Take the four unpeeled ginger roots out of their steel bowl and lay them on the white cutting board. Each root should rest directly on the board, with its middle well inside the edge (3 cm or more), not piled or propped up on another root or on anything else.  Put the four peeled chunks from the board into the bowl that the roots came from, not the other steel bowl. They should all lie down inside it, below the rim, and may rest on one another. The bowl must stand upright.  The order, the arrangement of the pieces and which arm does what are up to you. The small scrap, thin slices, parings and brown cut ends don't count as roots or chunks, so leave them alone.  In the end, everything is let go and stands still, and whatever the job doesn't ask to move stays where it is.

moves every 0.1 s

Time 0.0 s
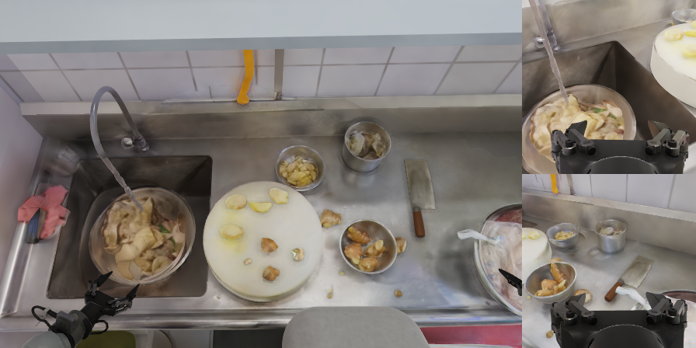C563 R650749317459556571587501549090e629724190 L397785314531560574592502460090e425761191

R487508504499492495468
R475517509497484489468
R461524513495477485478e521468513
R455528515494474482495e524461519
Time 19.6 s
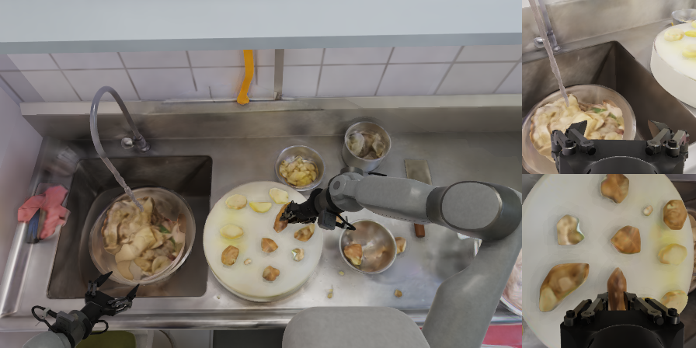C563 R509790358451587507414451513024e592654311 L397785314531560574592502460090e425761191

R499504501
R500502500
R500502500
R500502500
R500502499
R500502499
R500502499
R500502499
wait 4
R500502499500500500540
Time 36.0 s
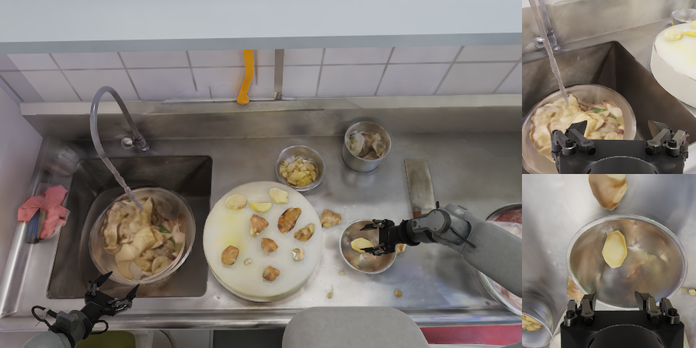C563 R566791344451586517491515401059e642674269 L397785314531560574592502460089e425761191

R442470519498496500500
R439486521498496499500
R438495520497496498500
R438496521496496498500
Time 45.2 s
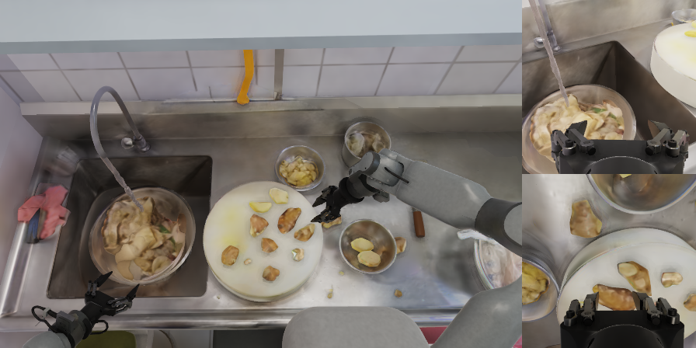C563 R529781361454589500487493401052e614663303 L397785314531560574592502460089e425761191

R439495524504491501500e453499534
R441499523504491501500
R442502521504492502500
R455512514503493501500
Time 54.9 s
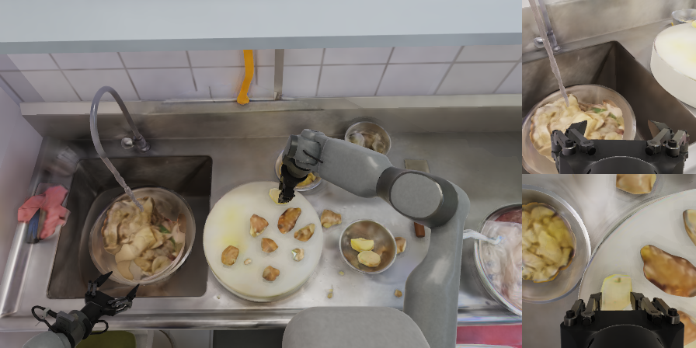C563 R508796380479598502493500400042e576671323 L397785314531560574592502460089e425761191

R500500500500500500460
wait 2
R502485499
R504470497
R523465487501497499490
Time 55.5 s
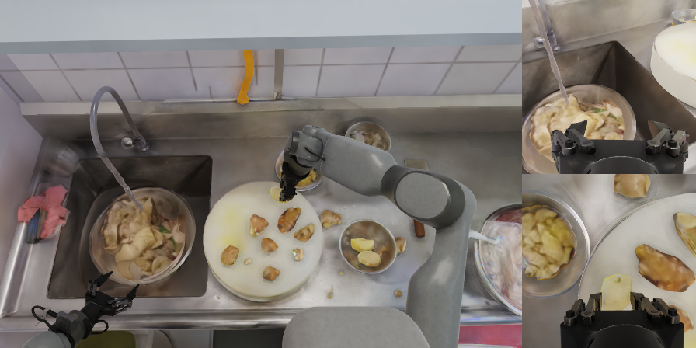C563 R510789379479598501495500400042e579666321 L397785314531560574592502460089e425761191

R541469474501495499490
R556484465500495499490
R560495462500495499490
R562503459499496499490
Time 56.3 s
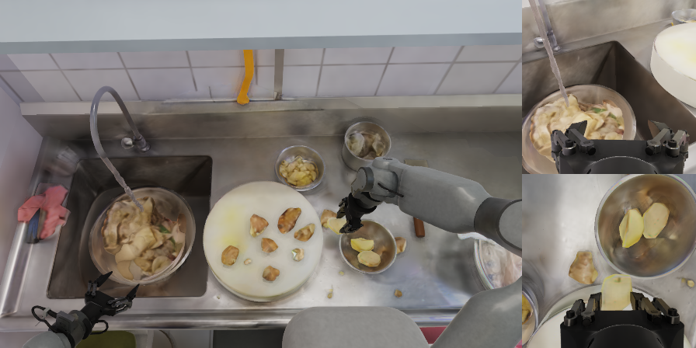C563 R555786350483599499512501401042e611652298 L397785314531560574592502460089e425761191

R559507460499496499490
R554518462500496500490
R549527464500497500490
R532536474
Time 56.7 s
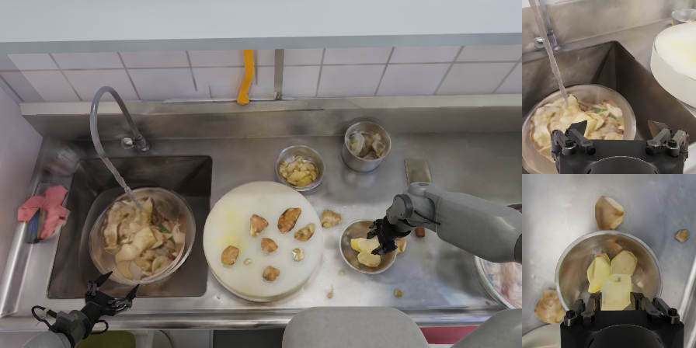C563 R576794337485599499519502402042e623653287 L397785314531560574592502460089e425761191

R517540485499500500490
R507534491e498515516
R503526494
R501514498
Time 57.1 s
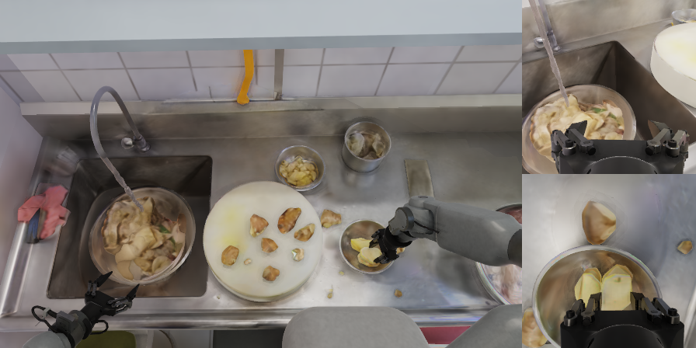C563 R579806334485599498519501402042e624658290 L397785314531560574592502460089e425761191

R500506498
hold
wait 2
R500500500500500500514
R500500500500500500513
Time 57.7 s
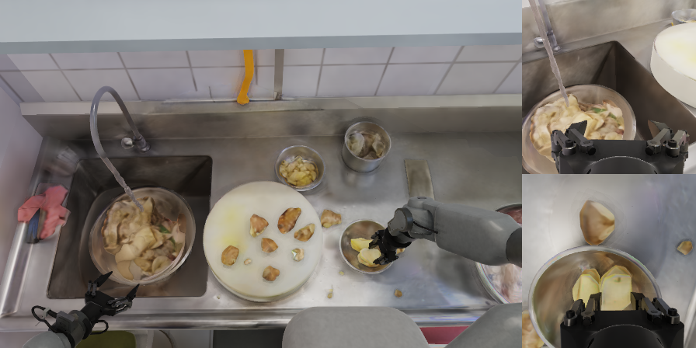C563 R579806334485599498519501402047e624658290 L397785314531560574592502460089e425761191

R504485500500500500511
R507470499
R515453499
R522444495
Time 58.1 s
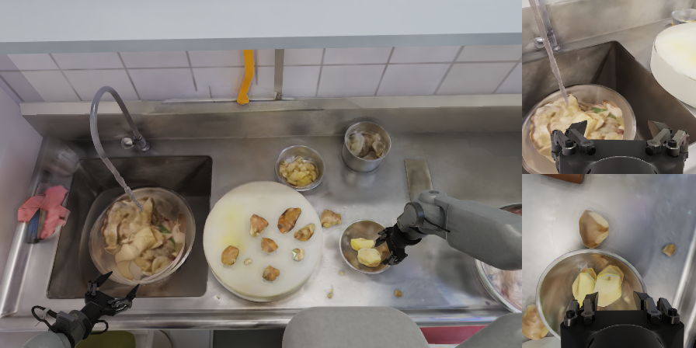C563 R584794332485599496520499402054e626652282 L397785314531560574592502460089e425761191

R524449496
R522458495
R513477497
R504492500
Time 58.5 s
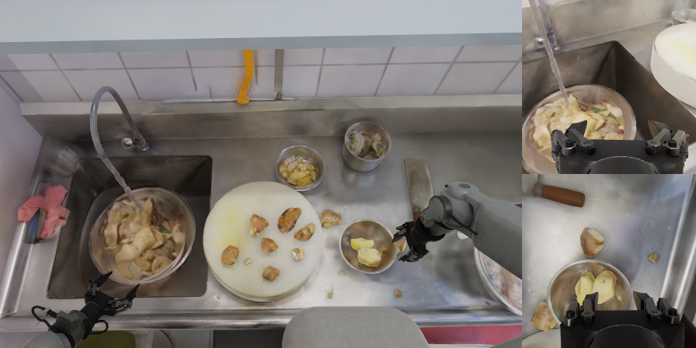C563 R591780331485599498519501402054e629646269 L397785314531560574592502460089e425761191

hold
hold
hold
hold
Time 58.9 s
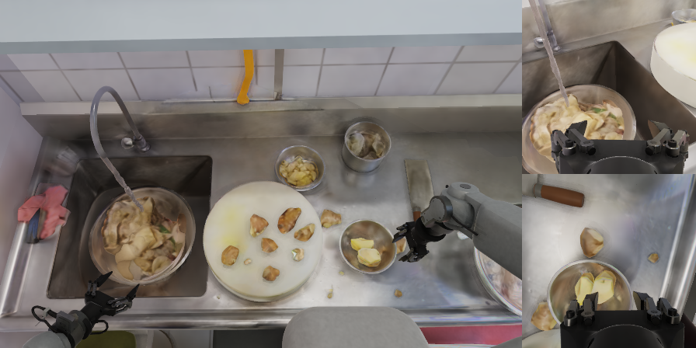C563 R591780330485599498519501402054e629646268 L397785314531560574592502460089e425761191

hold
hold
hold
hold
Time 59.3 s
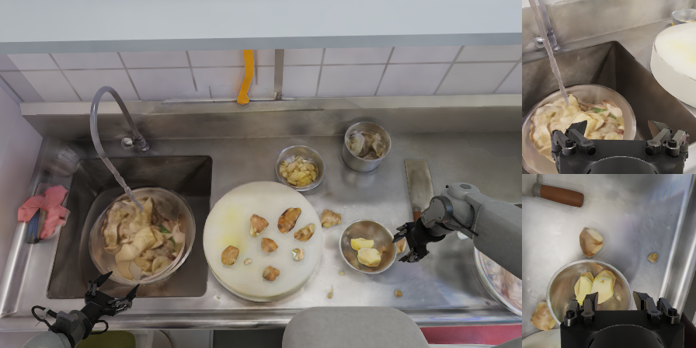C563 R591780330485599498519501402054e629647268 L397785314531560574592502460089e425761191

hold
hold
hold
hold
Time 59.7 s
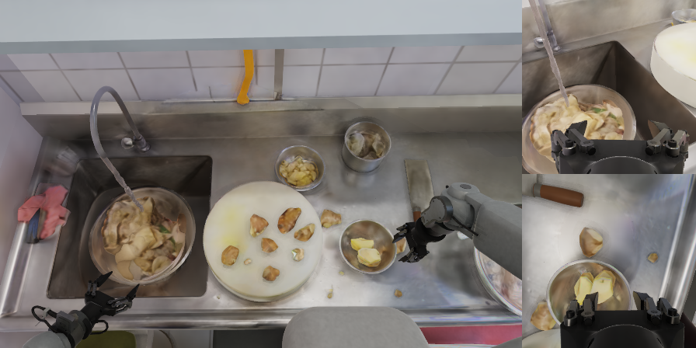C563 R591780330485599498519501402054e629647268 L397785314531560574592502460089e425761191

done
